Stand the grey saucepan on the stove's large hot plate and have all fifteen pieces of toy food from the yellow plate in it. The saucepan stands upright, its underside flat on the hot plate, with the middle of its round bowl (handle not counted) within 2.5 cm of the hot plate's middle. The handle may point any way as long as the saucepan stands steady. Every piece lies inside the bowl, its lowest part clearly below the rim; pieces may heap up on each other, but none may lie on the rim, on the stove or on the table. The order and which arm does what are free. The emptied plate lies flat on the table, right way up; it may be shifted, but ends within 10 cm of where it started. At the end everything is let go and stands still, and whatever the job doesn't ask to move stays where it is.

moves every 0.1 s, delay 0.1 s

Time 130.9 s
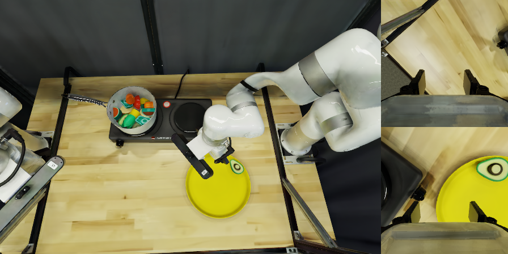C566 R523703312500600500562500422079 L405655277500600500556500583059

R531503485
R542503479
R545507478
R543511479
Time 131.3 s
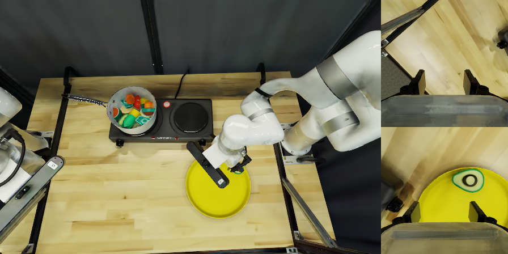C566 R537705305501600500562500421079 L405655277500600500556500583059

R528519487
R513525495
R508524500
R505520501
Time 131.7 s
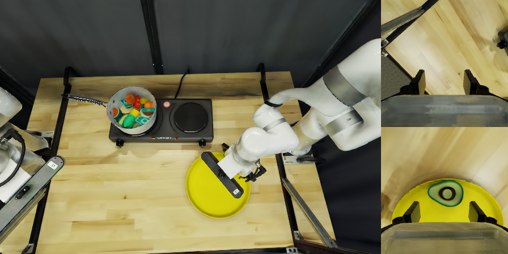C566 R546712300499600500562500422079 L405655277500600500556500583059

R502515501
R503513501
R502512501
R502511501
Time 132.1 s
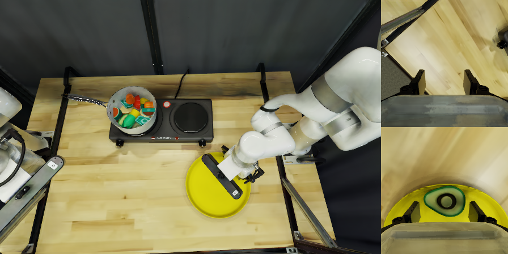C566 R547718300500600500562500422079 L405655277500600500556500583059

R502507501500500500460
R502503501500500500460
R501501500500500500460
R501501500500500500460
